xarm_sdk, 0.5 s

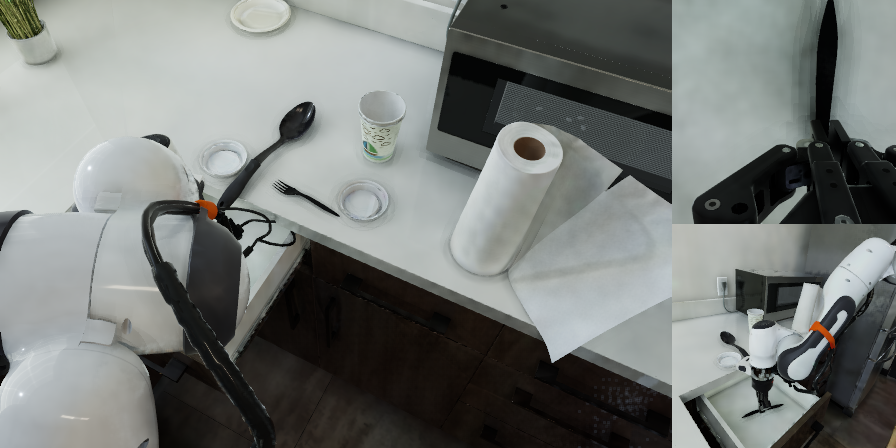R 473 378 -126, -3 -2 -100, -93 36 2, 10. Camera 164 -146 794, 49 30 -82, 52 -85 0
arm.set_servo_cartesian([473.3, 377.7, -125.8, 178.9, -1.9, -111.3])
arm.set_gripper_position(98)

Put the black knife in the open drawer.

arm.set_servo_cartesian([478.8, 383.8, -131.9, 179.8, -0.8, -111.6])
arm.set_gripper_position(245)
